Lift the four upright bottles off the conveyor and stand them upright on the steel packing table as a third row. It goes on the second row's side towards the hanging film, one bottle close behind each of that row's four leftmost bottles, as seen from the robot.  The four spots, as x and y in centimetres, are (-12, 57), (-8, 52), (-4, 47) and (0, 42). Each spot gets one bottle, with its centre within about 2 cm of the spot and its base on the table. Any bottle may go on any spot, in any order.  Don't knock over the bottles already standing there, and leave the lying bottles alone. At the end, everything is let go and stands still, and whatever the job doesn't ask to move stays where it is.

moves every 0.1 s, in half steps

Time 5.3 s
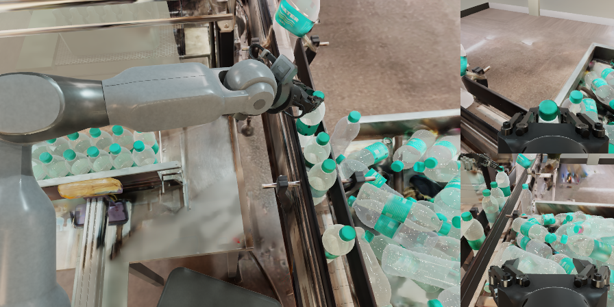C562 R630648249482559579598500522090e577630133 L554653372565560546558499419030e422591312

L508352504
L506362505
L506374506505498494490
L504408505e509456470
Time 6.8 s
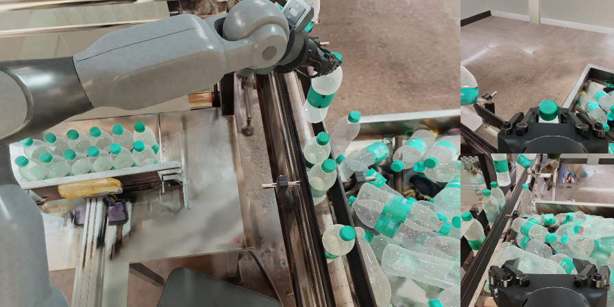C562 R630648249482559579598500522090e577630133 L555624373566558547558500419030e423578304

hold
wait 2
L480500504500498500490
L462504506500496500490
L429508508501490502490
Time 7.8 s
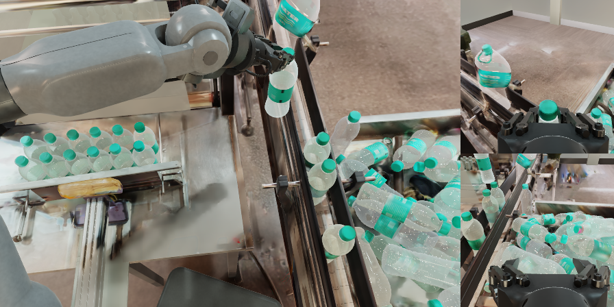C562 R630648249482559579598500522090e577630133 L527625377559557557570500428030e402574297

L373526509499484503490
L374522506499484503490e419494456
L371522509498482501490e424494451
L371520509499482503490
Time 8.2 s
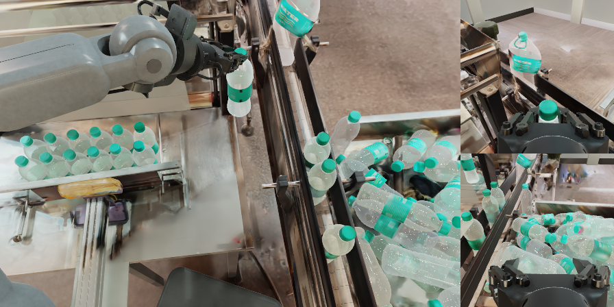C562 R630648249482559579598500522090e577630133 L504628380553557563577499436030e387574290

L370524512499482503490
L371524509499484503490
L371524509498484501490
L373522511498484501490e437516446
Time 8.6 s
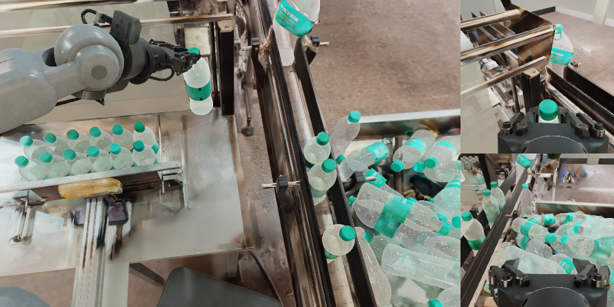C562 R630648249482559579598500522090e577630133 L477631383544557569585499447030e370581282

L373522511499484503490e445512444
L371518511501482502490
L370520512498482501490
L373522509498482501490
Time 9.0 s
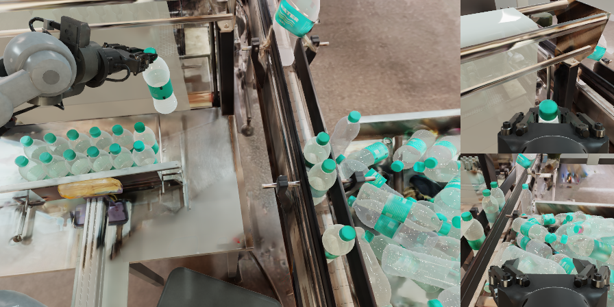C562 R630648249482559579598500522090e577630133 L447634387533557575591500459030e356587271

L373520511498482501490e457526449
L375520510498484501490e467516448
L370516512499482503490
L366518515498480501490
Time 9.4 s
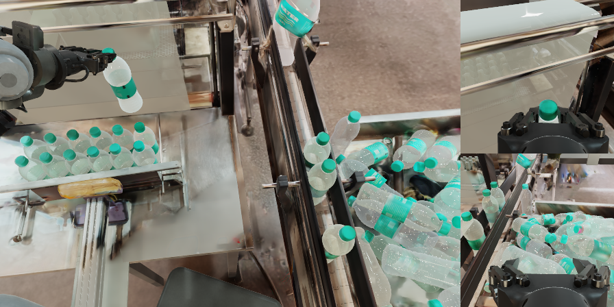C562 R630648249482559579598500522090e577630133 L421637390523557578596500471030e348594262

L372518513498482501490
L371522511500480500490e484506455
L371528509500476500490e496480453
L371542503499478503490
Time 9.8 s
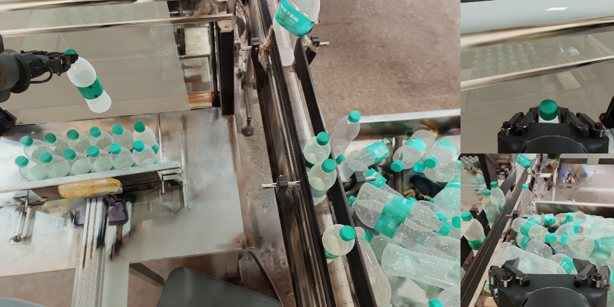C562 R630648249482559579598500522090e577630133 L395641392512557581599500486030e344598254

L374554500498482501490
L386566496497488499490e501482464
L391572493498488501490e513456467
L388584485497486503490
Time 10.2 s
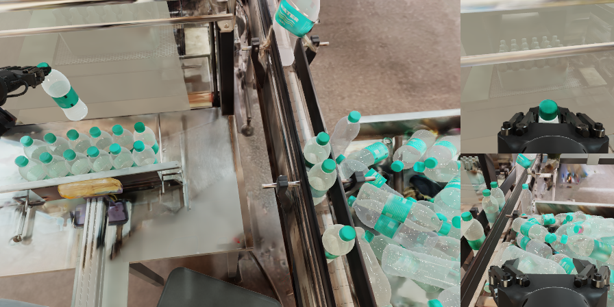C562 R630648249482559579598500522090e577630133 L372654392504557582600499495030e343597247

L397598480496488501490
L407602477496488501490
L409602476496486501490e503494501
L420594479496488501490e502494508
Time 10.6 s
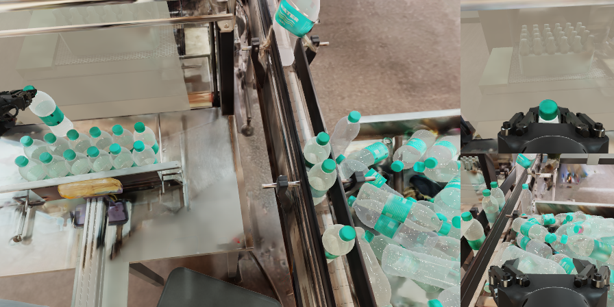C562 R630648249482559579598500522090e577630133 L354673389497558582600499504030e342598246

L426588477496488501490
L443578480498492501490
L462576478
L474572479
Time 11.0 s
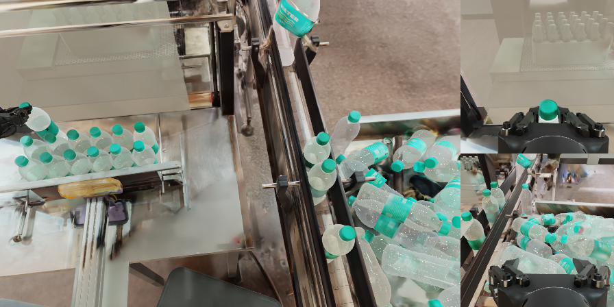C562 R630648249482559579598500522090e577630133 L344688386494557582600499508030e342600248

L476570478
L486556481
L491540484
L494528489
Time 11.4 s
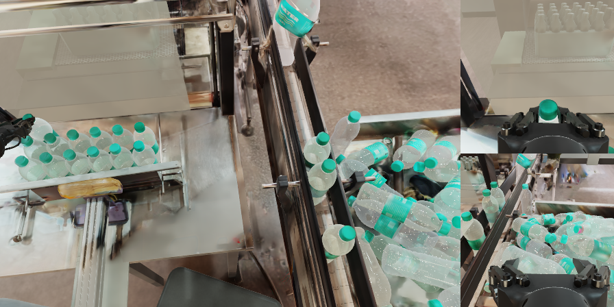C562 R630648249482559579598500522090e577630133 L342697384494558581600499508030e341603250

L495528491
L496520493e503496510
L496510495e504490507
L498506492
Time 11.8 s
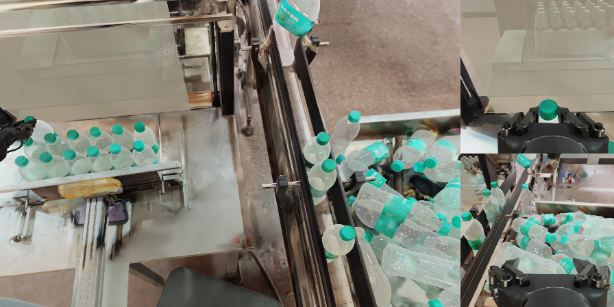C562 R630648249482559579598500522090e577630133 L342699384494557582600499508030e341603251

L498504492
L498504492
L498506492
L498506494
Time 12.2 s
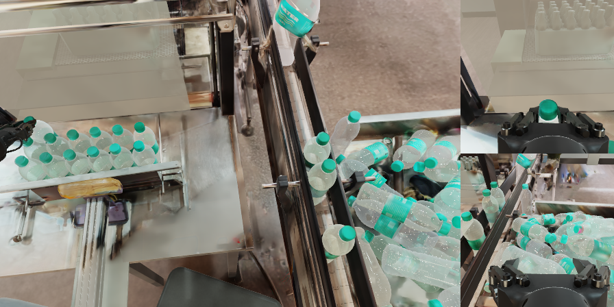C562 R630648249482559579598500522090e577630133 L342699384494558581600499508030e341603251

L498504494
L501504496
L499504496
L499504498
L499504498
L499504498
L499504498
L499504498
L499504498
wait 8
L502502499498500501525
L502502499498500501525
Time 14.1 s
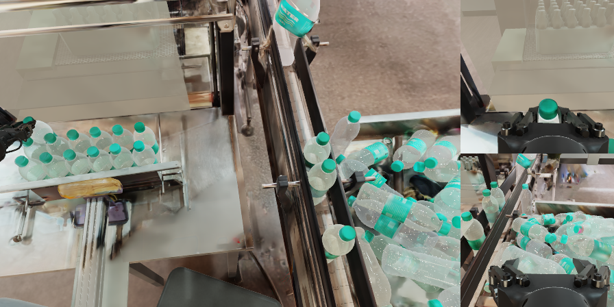C562 R630648249482559579598500522090e577630133 L341700383493559580600500508040e342602251

L502500499500500500522
L502488508504500499506
L503472497
L503456489502502499500
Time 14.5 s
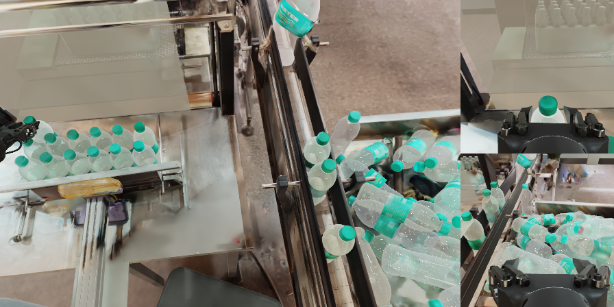C562 R630648249482559579598500522090e577630133 L342698382494559581600499508054e342600250

L507432475503506501500
L514418464503508501500
L537420463503506501500
L558434465502504499500
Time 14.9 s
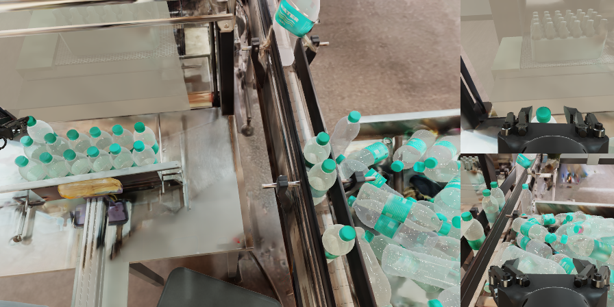C562 R630648249482559579598500522090e577630133 L344685376496558582600501505054e346589242

L583460470499514498500e526454475
L590470480500522500500e523464486
L605482481500524500500
L624482480502522499500
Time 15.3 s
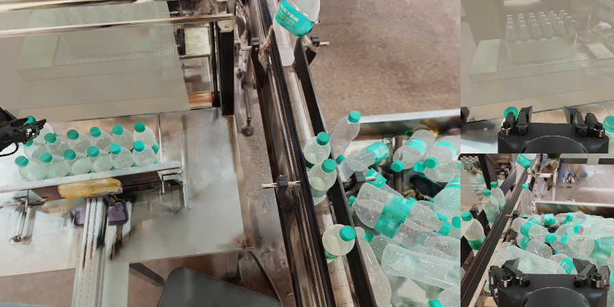C562 R630648249482559579598500522090e577630133 L365679370507558581600500491054e350582238

L634478479502522499500
L636476478502522499500
L634478479500520500500e516480505
L636480478500522500500e514480512
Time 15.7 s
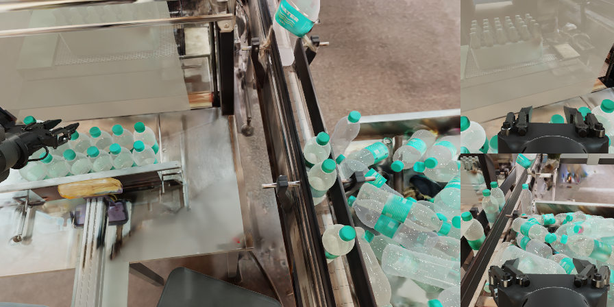C562 R630648249482559579598500522090e577630133 L391675366519558579597499477054e352580238

L635480476501522502500
L633482475502522499500
L637480476502522499500
L635484476500520500500
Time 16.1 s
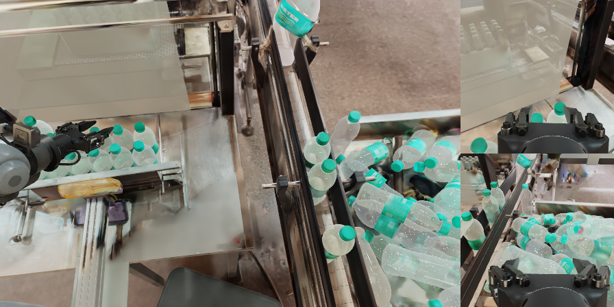C562 R630648249482559579598500522090e577630133 L417672361529558576593500464054e353580243

L637482476500522500500e505500542
L636482474499522498500e509500549
L635482474500522500500
L635482474500522500500
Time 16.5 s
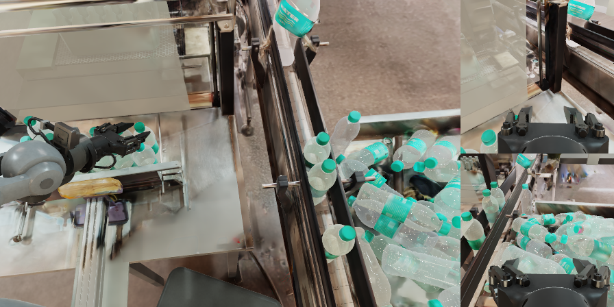C562 R630648249482559579598500522090e577630133 L443669356540558571587500451054e355580253

L635482474500522500500
L635482474502522499500
L633482475502522499500
L635482474500522500500
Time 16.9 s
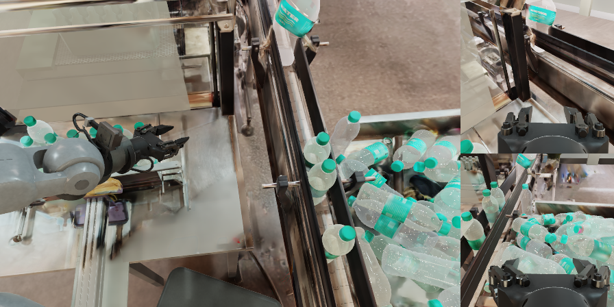C562 R630648249482559579598500522090e577630133 L469666351550558564579499439054e363577268

L631480477500522500500
L631480477502522499500
L631480477502522499500
L633480477502522499500
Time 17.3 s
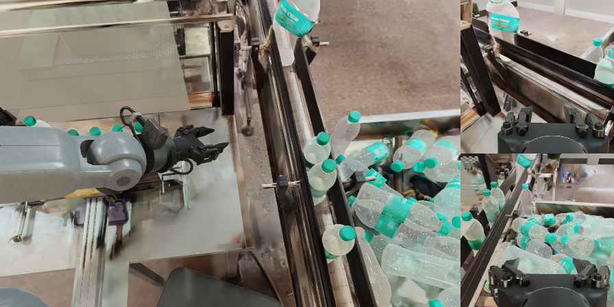C562 R630648249482559579598500522090e577630133 L495663346559558556569500428054e380570279

L634478479502520499500
L633480477502520499500
L633478477502520499500e586498546
L634478479499520498500e583504543
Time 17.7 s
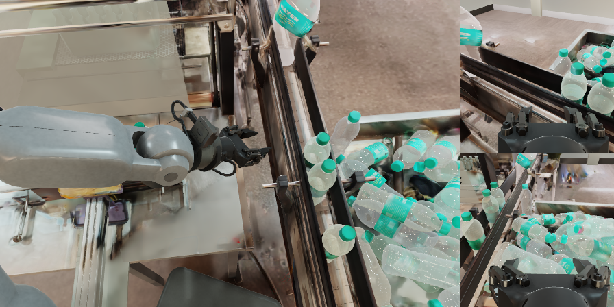C562 R630648249482559579598500522090e577630133 L521660341566558547558500419054e398567288

L620480481499518498500
L606482483502516499500
L576486489502512499500
L556488491499508498500
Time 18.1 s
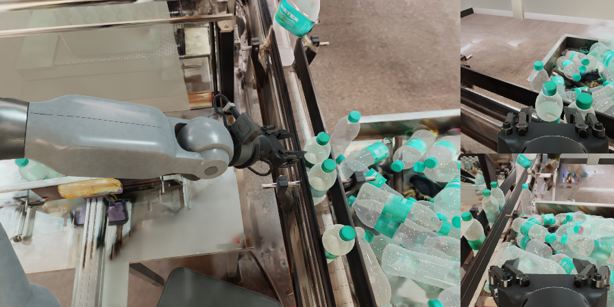C562 R630648249482559579598500522090e577630133 L539657338571558541550500413054e411567293

L528492495e509512514
L513496496e499510511
L504496499
L502496499
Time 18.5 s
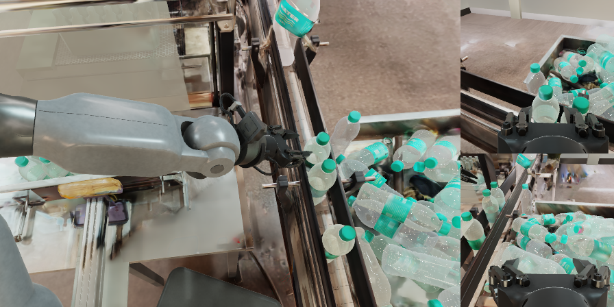C562 R630648249482559579598500522090e577630133 L541657338571558540549499413054e412569294

L502496499
L502496499
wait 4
L511508507
L522514516
L536524522
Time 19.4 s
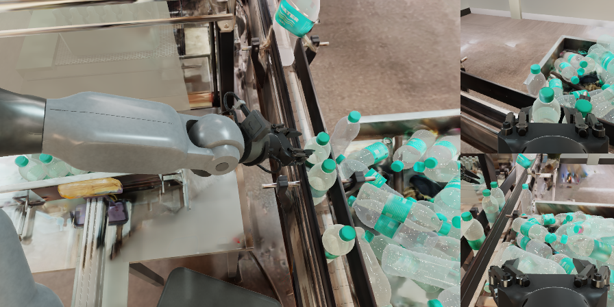C562 R630648249482559579598500522090e577630133 L544658340571558540549499413054e415571296

L546528527
L548528527e536542541
L546524525e528548543
L538520520499498498495
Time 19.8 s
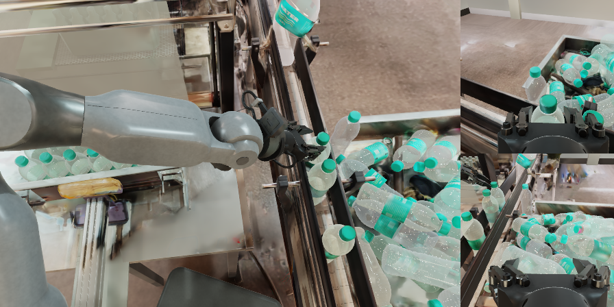C562 R630648249482559579598500522090e577630133 L553663345571558540549500413053e422577303

L532516515500500500495
L521508506500500500460
L510504505500500500460e496526520
L504502499500500500461e489524518
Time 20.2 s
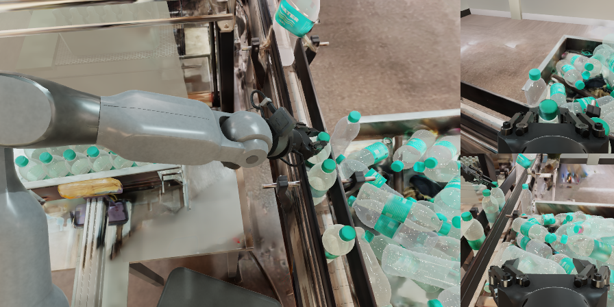C562 R630648249482559579598500522090e577630133 L556665347571558540549500413030e424580305

L502504499499500498471
L501484497500500500471
L499466498498500501471
L502428499
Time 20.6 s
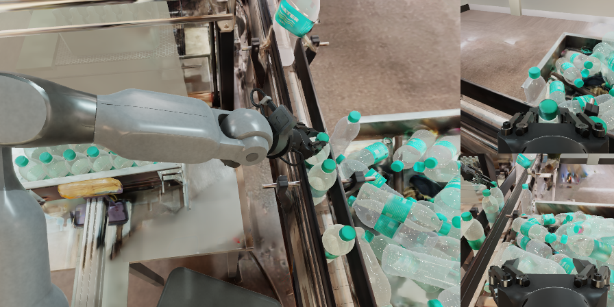C562 R630648249482559579598500522090e577630133 L555663346570560539549499413030e422580305

L508392504e472482486
L509362508505500494490e469478481
L507354508505500494490
L508362506505500494490
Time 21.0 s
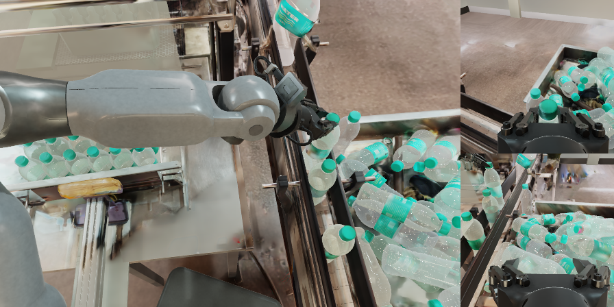C562 R630648249482559579598500522090e577630133 L556641346570560539549500413030e418575301

L508374506503498495490
L506408505
L507428502
L506462500
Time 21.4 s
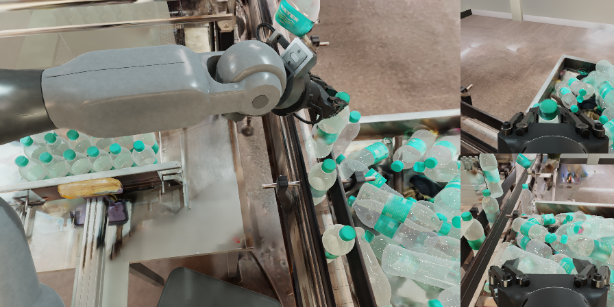C562 R630648249482559579598500522090e577630133 L555626347570559540550500413030e417571297

L506478500
L506486498
L506486498
L506486498
L506488498
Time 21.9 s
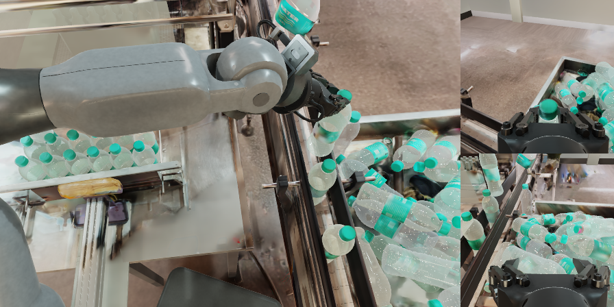C562 R630648249482559579598500522090e577630133 L556625347570559540550500413030e417571297

L504492499
L502496499
hold
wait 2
L481500506500498500490
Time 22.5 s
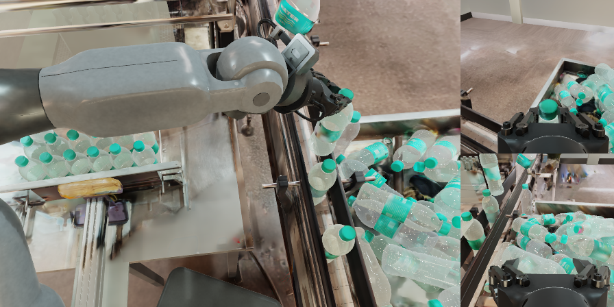C562 R630648249482559579598500522090e577630133 L556624347571558540549500413030e416571297

L464504513500494500490
L429508527500488500490
L405516532500484500490
L384518537501480502490e421492470
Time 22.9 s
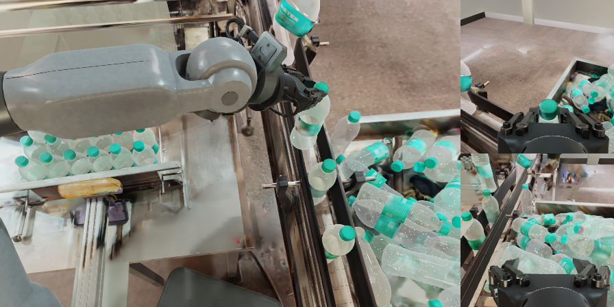C562 R630648249482559579598500522090e577630133 L542625352568557547557499418030e405571295

L375522537499480503490e420492465
L370520539499478503490
L368522541500476500490
L371522536500478500490
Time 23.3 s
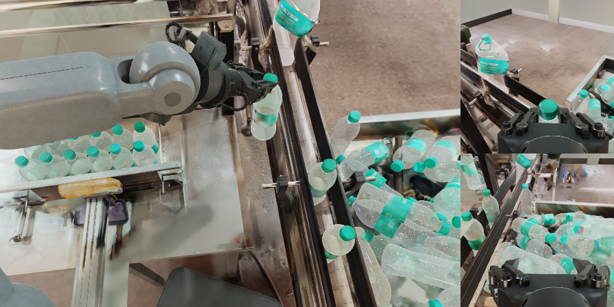C562 R630648249482559579598500522090e577630133 L516627360559557557569499428030e389572288

L371522536499480503490
L370522539499478503490
L372520538499478503490e432518458
L373522536499480503490e436518455
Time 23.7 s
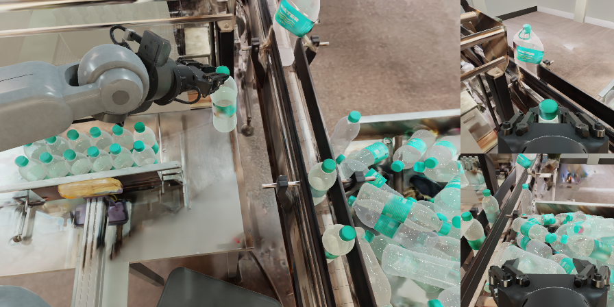C562 R630648249482559579598500522090e577630133 L494630368551557564578499438030e375576282

L372520538500478500490
L370522539498478501490
L371522536499478503490
L371520536498478501490e451528459
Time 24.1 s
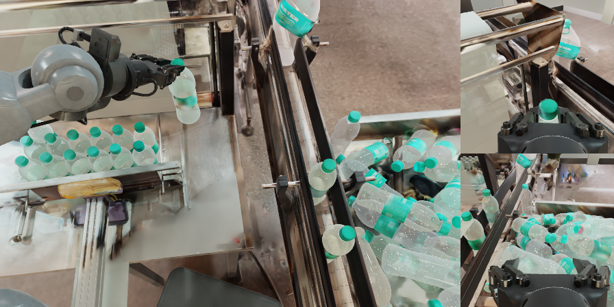C562 R630648249482559579598500522090e577630133 L465633377539557572588500453030e361584274

L373520536498478501490e457524457
L371520536499478503490
L370518541501478502490
L370518541500478500490
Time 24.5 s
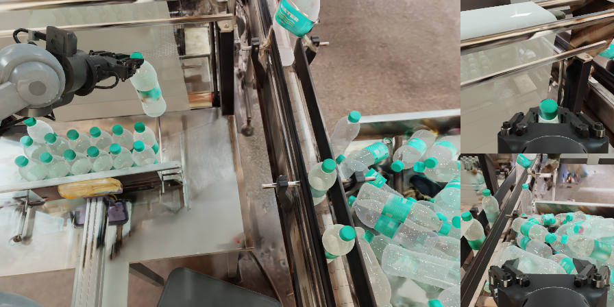C562 R630648249482559579598500522090e577630133 L442635384529557577594500465030e353590268

L372518538498478501490e477516465
L371524536498474501490e485500465
L368526535500472500490
L372542526498474501490
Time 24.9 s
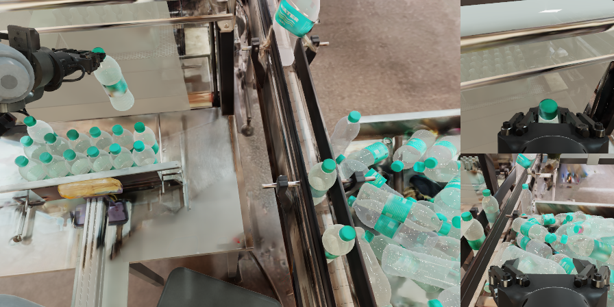C562 R630648249482559579598500522090e577630133 L413640393513557581599500484030e348595262

L378554518498478501490e483518474
L385566509498484501490e483514467
L385574503499488503490
L395588493498488501490
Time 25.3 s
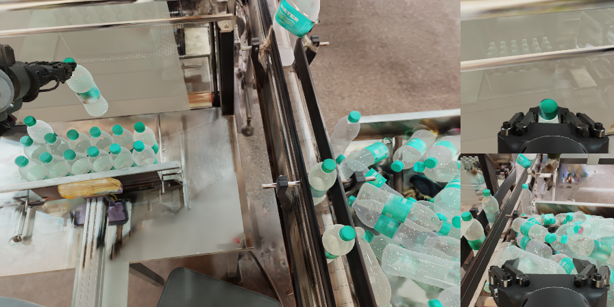C562 R630648249482559579598500522090e577630133 L389652395504557582600500495030e343601256

L405598486497488499490e490504469
L412600481497490499490e502480474
L405602478495488504490
L415598476497486503490
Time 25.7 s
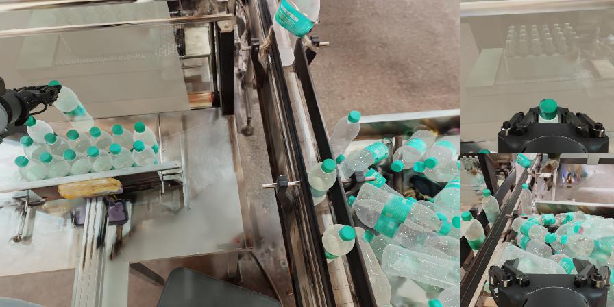C562 R630648249482559579598500522090e577630133 L373669393499558582600499502030e342601252

L428590479498486501490
L450582480498494501490
L462578480
L473572479
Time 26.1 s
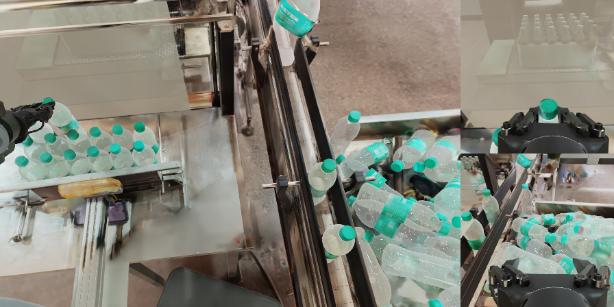C562 R630648249482559579598500522090e577630133 L362684390494557582600499508030e341603252

L478574478
L490562480e502502514
L493546485e502500514
L497532490
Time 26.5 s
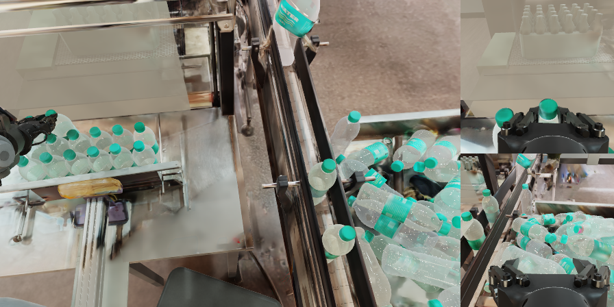C562 R630648249482559579598500522090e577630133 L359696387494558582600500508030e342604254

L496530493
L498522494
L498512494
L501506496
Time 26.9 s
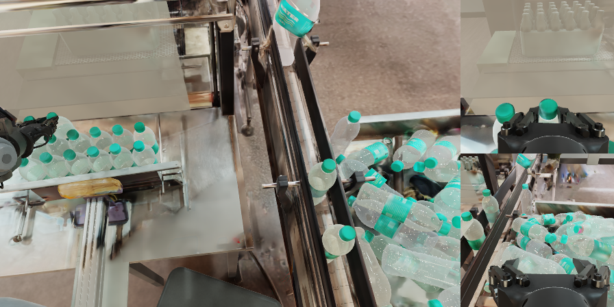C562 R630648249482559579598500522090e577630133 L359698386494558581600500508030e341605254

L501506496
L501506496
L501506496
L501504496
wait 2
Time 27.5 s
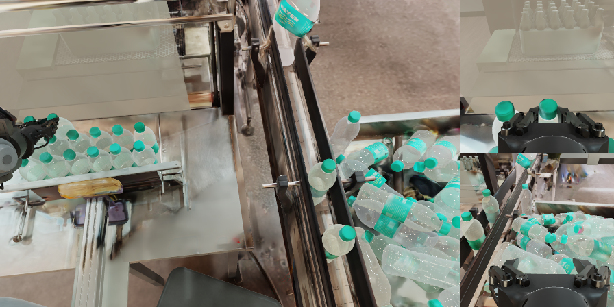C562 R630648249482559579598500522090e577630133 L359699386494558581600500508030e341605254

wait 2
L500502500
L500506500
L500504500500500500525
L500502500499498498525
L500504500497498499522
L501506497498500501506
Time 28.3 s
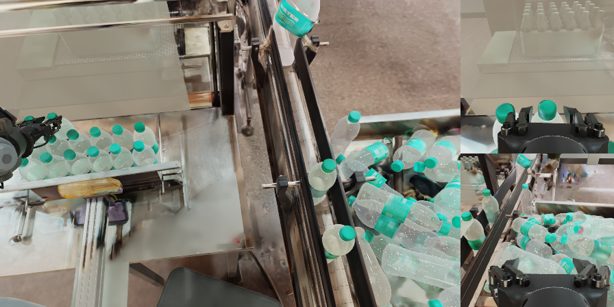C562 R630648249482559579598500522090e577630133 L359698387493557582600500508053e342604254

L503492489
L502476479497502499500
L509442468500506500500
L514424458500506500500
